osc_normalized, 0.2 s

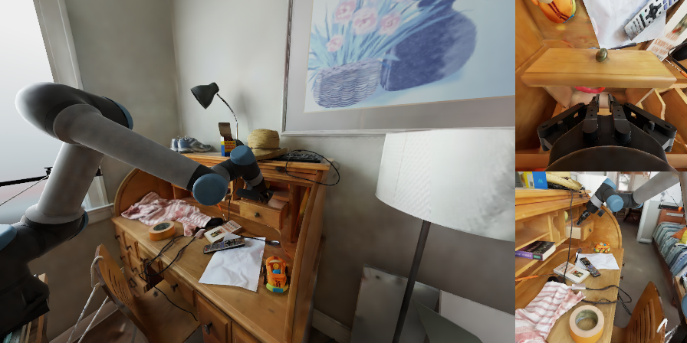R 657 -432 239, 62 3 -79, -4 100 1, 19. Camera 93 -732 509, 84 50 -21, 51 -86 0

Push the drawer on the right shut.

[-0.254, -0.012, 0.054, 0.003, -0.147, 0.004, 0.56]
